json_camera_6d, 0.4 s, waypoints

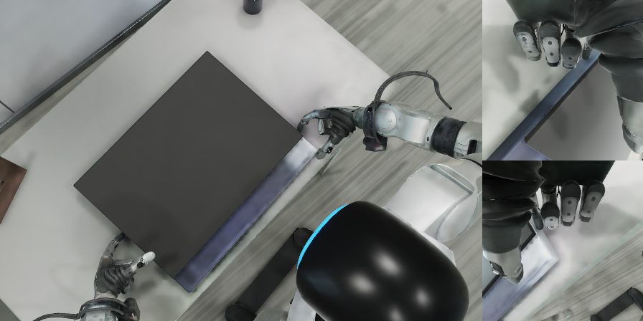R 139 -33 1031, -52 76 39, 44 63 -64, 60, tips -15 -68 143, -14 -148 138, 5 -87 91, 15 -92 76, 29 -94 73. L -175 165 962, 71 -63 32, -56 -21 80, 86, tips -13 48 141, -14 163 132, 11 88 87, 20 92 76, 34 96 72. Camera 1763, 0 -23 -97
{"right": {"position": [0.139, -0.033, 1.031], "rotation": [0.732, 0.159, 0.662, 0.438, 0.634, -0.637], "gripper": 0.060, "thumb": [-0.015, -0.068, 0.143], "index": [-0.014, -0.148, 0.138], "middle": [0.005, -0.087, 0.091], "ring": [0.015, -0.092, 0.076], "little": [0.029, -0.094, 0.073]}, "left": {"position": [-0.175, 0.165, 0.962], "rotation": [0.439, 0.747, 0.499, -0.555, -0.211, 0.805], "gripper": 0.086, "thumb": [-0.013, 0.048, 0.141], "index": [-0.014, 0.163, 0.132], "middle": [0.011, 0.088, 0.087], "ring": [0.020, 0.092, 0.076], "little": [0.034, 0.096, 0.072]}}

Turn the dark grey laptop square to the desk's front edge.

{"right": {"position": [0.126, -0.010, 1.015], "rotation": [0.680, 0.167, 0.714, 0.528, 0.565, -0.635], "gripper": 0.060, "thumb": [-0.015, -0.068, 0.143], "index": [-0.014, -0.147, 0.139], "middle": [0.005, -0.087, 0.091], "ring": [0.015, -0.092, 0.076], "little": [0.029, -0.094, 0.073]}, "left": {"position": [-0.156, 0.150, 0.952], "rotation": [0.398, 0.748, 0.532, -0.486, -0.320, 0.814], "gripper": 0.086, "thumb": [-0.013, 0.048, 0.141], "index": [-0.014, 0.163, 0.132], "middle": [0.011, 0.088, 0.087], "ring": [0.020, 0.092, 0.076], "little": [0.034, 0.096, 0.072]}}
